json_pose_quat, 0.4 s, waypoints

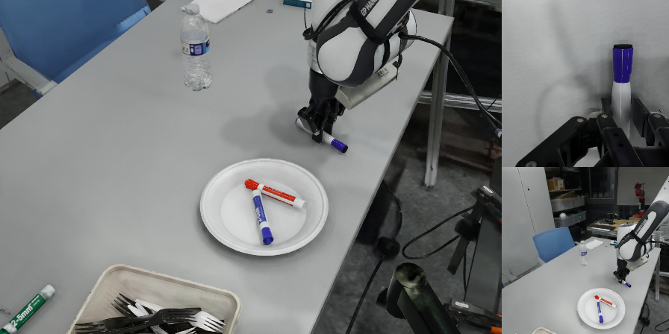R 530 -197 15, 0 0 -100, 37 93 0, 27. Camera 309 618 732, 30 -65 -70, -91 -42 0
{"arm": {"position": [0.530, -0.197, 0.015], "rotation": [0.002, -0.191, -0.982, 0.001], "gripper": 0.027}}

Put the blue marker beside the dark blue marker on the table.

{"arm": {"position": [0.530, -0.175, 0.065], "rotation": [0.002, -0.192, -0.981, 0.000], "gripper": 0.032}}
